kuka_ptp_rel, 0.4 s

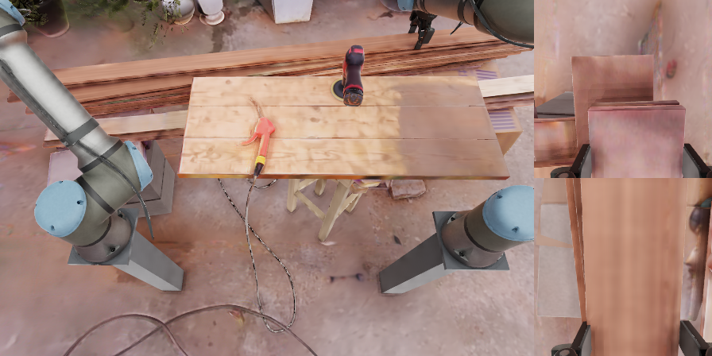R joints -80 -138 -71 -60 92 92, 772 -493 694, 0 0 -100, -99 -14 0, 73. L joints -43 -133 -80 -58 90 -50, 580 935 692, -1 0 -100, 99 13 -1, 73. Camera -267 23 1595, 45 3 -89, 2 -100 -2

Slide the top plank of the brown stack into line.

R: PTP_REL {A1 -0.15, A2 -0.75, A3 0.02, A4 0.62, A5 0.00, A6 0.41}
R: GRIP(87.3)
L: PTP_REL {A1 -0.04, A2 -0.42, A3 -0.62, A4 0.99, A5 -0.03, A6 -0.15}
L: GRIP(87.6)
